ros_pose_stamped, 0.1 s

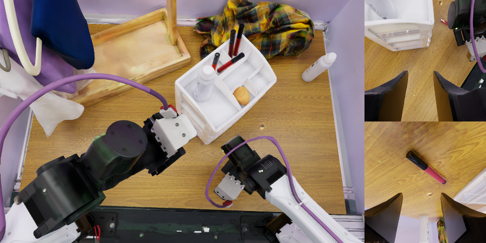R 216 -223 68, 13 -10 -99, 62 79 0, 57. L 228 15 311, 45 -67 -58, -83 -56 0, 39. Camera 146 -4 826, 24 0 -97, 2 -100 1
right_pose: {position: {x: 0.2161, y: -0.2227, z: 0.0682}, orientation: {x: 0.324, y: 0.942, z: -0.026, w: 0.080}}
right_gripper: {position: 0.0567}
left_pose: {position: {x: 0.2280, y: 0.0148, z: 0.3113}, orientation: {x: 0.786, y: -0.418, z: 0.403, w: 0.215}}
left_gripper: {position: 0.0388}

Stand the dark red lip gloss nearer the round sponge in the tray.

right_pose: {position: {x: 0.2131, y: -0.2238, z: 0.0680}, orientation: {x: 0.325, y: 0.943, z: -0.031, w: 0.073}}
right_gripper: {position: 0.0573}
left_pose: {position: {x: 0.2278, y: 0.0147, z: 0.3115}, orientation: {x: 0.786, y: -0.418, z: 0.402, w: 0.215}}
left_gripper: {position: 0.0379}
